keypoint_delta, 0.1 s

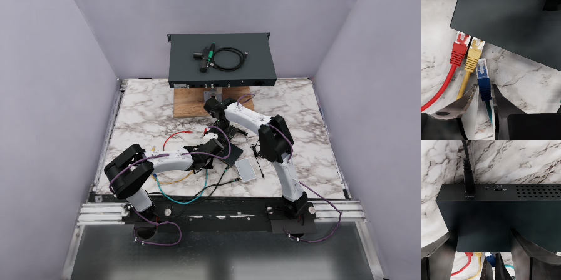R 38 894 489, 2 100 4, 81 0 -59, 59. L -17 909 395, 17 83 54, 97 -3 -25, 15. Camera 933, 0 87 49, 100 0 0

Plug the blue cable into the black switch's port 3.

R502527499514507491521493486 L509502493486498509493497503
